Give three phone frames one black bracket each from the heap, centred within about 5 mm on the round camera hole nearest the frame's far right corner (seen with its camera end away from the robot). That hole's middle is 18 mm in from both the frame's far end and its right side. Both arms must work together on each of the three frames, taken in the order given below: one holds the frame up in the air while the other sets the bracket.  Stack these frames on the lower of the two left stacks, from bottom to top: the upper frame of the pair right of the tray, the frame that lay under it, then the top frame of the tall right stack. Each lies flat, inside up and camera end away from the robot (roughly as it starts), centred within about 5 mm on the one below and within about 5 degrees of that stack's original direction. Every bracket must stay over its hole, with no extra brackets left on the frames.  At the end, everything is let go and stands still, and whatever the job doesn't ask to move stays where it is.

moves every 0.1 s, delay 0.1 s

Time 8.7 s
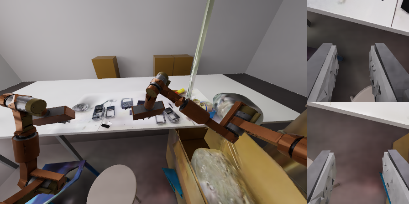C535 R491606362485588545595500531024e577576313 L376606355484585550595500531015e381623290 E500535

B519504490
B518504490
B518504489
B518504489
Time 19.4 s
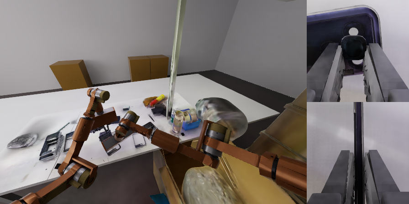C535 R444642343465585539574500567004e552588296 L424634358499600500584500554009e416616294 E500535

L500505500
L500510499
L500512499
L501512500
L500509500
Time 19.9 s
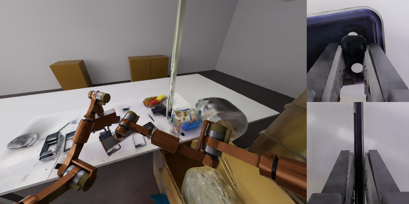C535 R444642343465585539574500567004e552588296 L424638358500600501584500554009e416618293 E500535

L500506499
L500504499
L500503500
L500502500500500500506
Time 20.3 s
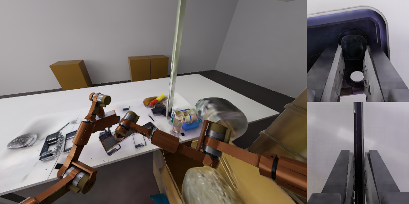C535 R444642343465585539574500567004e552588296 L425641358500600501584500554009e415619291 E500535

L500500500500500500506
hold
hold
hold
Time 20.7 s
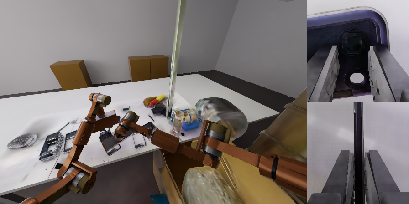C535 R444642343465585539574500567004e552588296 L425641358500600501584500554014e415619291 E500535

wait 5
L500494499
L499488498500499500500
L498488485500496500506
L496490471500493500506
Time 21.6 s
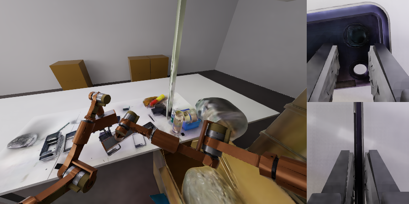C535 R444642343465585539574500567004e552588296 L424638356499600500583500555016e416619291 E500535

L495498462500491500500
L495504459500491500500
L497511472499494500500
L498515486500496500500
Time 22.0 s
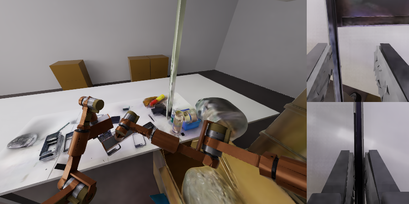C535 R443642343465585539574500567004e552588296 L422637341499600500576500565019e418626284 E500535

L499512494
L500509498
L500506500500499500500e492503498
L500505499e492502499
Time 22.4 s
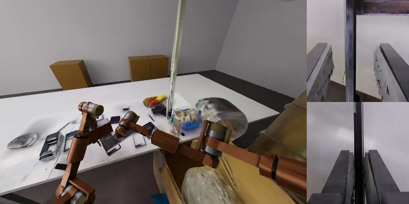C535 R444642343465585539574500567004e552588296 L422642338499600500574500567019e418629280 E500535

L499503500499500500480
L500501500499500500480
hold
hold
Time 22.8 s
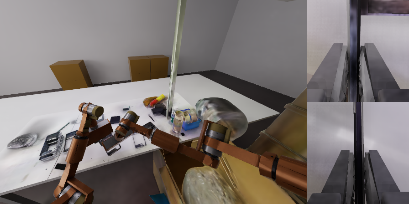C535 R444642343465585539574500567004e552588296 L422643338499600500574501567004e416630279 E500535

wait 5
R500500500500499500519
R500500500499499500519
R500500500500500500506
hold
hold
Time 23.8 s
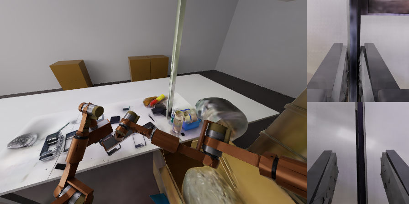C535 R444642343464585539574500567022e552588296 L422643338499600500573501568004e416630279 E500535

hold
R501493499
R503487497
R514484502500501500500 L496499501
R523484507 L493499503
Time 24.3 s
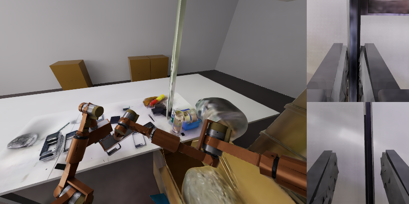C535 R443639341464585539573500568022e552587296 L422643338499600500573501568004e416630279 E500535

R539490518501509501500 L485499507
R551496527502517501500 L478499510
R556503532503520501500 L469498513501502500496
R557506533503522501500 L462497516501503500496
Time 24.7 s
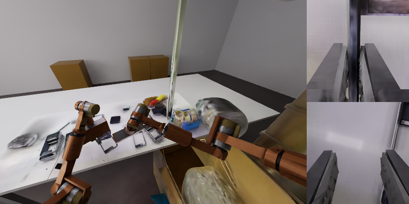C535 R462633350470583546584501554022e565589303 L414643342500600500574500567004e410628282 E500535

R550509528502516500500 L454496520500504501496
R540511523501509501500 L448495523500506501496
R525513515500504501500 L445496524500506500496
R514515507 L444496524500506501496
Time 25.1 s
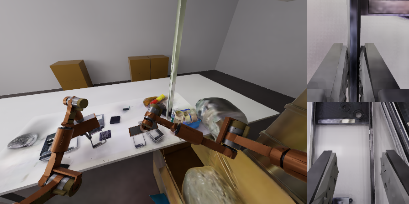C535 R482638362480582554594500535022e577593306 L394641350499600500580501561004e395625288 E500535

R506511503 L443496524501506501496
R502509501 L443497524501506500496
R500506500 L448498522500504500496
R500504500 L452499520
